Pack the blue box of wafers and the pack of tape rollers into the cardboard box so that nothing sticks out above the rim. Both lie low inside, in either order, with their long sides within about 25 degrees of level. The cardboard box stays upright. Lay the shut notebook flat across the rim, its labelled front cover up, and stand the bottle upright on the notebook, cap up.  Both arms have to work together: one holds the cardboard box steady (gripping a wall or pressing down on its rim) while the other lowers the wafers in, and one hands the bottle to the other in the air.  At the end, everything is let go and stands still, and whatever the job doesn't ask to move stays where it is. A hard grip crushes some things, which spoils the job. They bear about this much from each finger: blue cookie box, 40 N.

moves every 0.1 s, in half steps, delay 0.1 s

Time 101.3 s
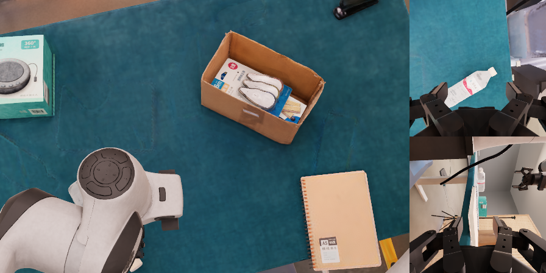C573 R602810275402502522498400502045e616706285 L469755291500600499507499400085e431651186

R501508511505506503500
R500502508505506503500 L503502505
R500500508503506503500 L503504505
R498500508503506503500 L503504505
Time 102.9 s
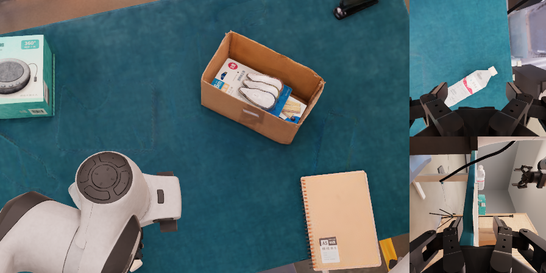C573 R603811276403500523500400500045e618708285 L469756291500600500508500400085e431651185

L503496503
L502496500
hold
hold
R494500500
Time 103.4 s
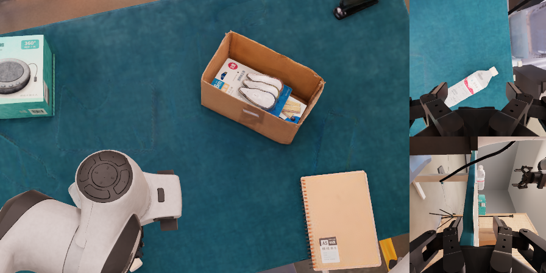C573 R603811276403500523500400500045e618708285 L469755291500600500508500400085e431651185

R489500501
R472500505
R454500509
R435498512
R422498515
R420500513
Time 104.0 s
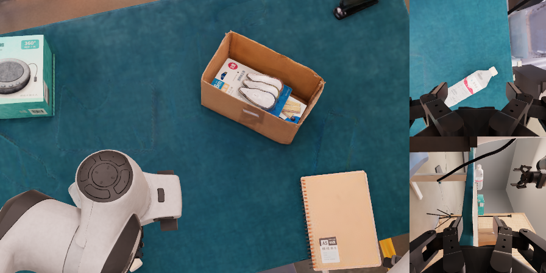C573 R598812278403498524502400499045e617708286 L469755291500600500508500400085e431651185

R424498514
R440494510500500494500
R457490508500500494500
R472488505500502492500
